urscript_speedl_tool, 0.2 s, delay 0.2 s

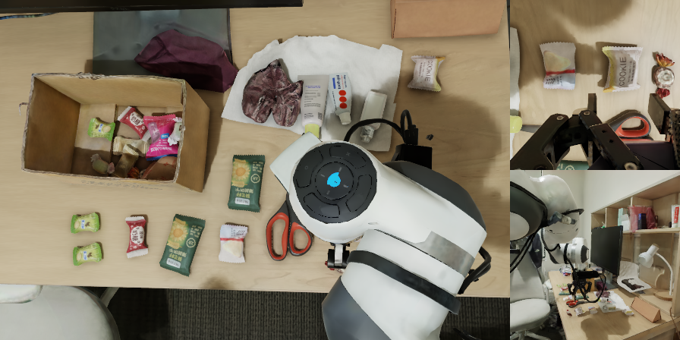R 9 790 64, 3 100 -1, -7 -1 -100, 54. Camera 868, -15 97 17, 99 15 0

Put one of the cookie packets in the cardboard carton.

speedl(in_tool([0.019, 0.005, 0.011, 0.00, 0.00, 0.00]), a=5)
rq_move(98)
